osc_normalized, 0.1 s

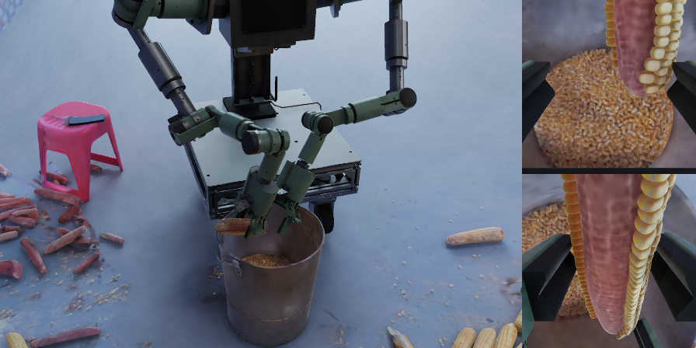R 540 -215 388, -23 -23 -94, -91 -28 29, 46. L 515 -130 350, 29 -57 -77, -88 -48 2, 69. Base. Camera 1708 -514 1392, -79 24 -56, 29 96 0

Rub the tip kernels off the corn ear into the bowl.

[0.000, 0.000, 0.000, 0.000, 0.000, 0.000, 0.97, 0.009, 0.010, -0.002, 0.008, -0.005, 0.001, -0.83, 0.000, 0.000, 0.000]
